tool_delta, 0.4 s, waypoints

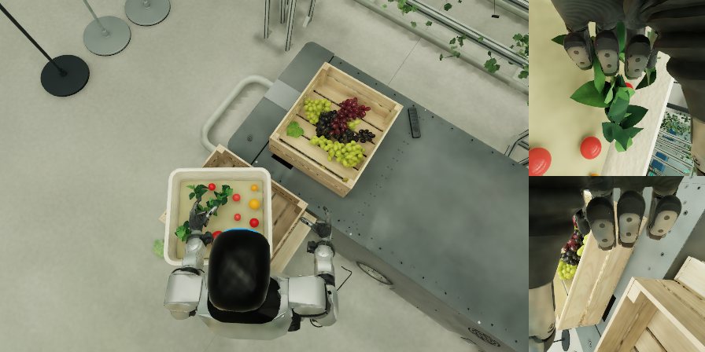R 175 1191 221, -59 19 79, 76 47 46, 82, tips -9 42 142, -4 152 140, -20 81 88, -31 83 81, -48 89 76. L -178 1174 254, 55 -8 83, -57 69 45, 86, tips -4 40 143, -7 151 139, 11 85 89, 24 88 82, 39 94 78. Camera 1418, 1 96 29, 100 -1 0

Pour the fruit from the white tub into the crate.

R498482522500488503500 L475507488491516505492t501504501i502496502
